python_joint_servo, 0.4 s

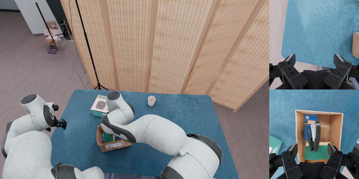R joints 37 2 7 -124 -1 127 72, 391 130 241, 2 1 -100, -95 -30 -2, 66. L joints 34 -26 6 -147 3 121 -21, 300 507 277, 0 0 -100, 23 -97 0, 85. Camera -48 -10 1129, 65 4 -76, 8 -100 1
right.servo_j([0.647, 0.030, 0.128, -2.168, -0.009, 2.221, 1.263])
right.gripper.move(0.066)
left.servo_j([0.591, -0.455, 0.108, -2.566, 0.059, 2.109, -0.361])
left.gripper.move(0.085)

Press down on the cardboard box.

right.servo_j([0.648, 0.028, 0.129, -2.144, -0.006, 2.175, 1.255])
right.gripper.move(0.085)
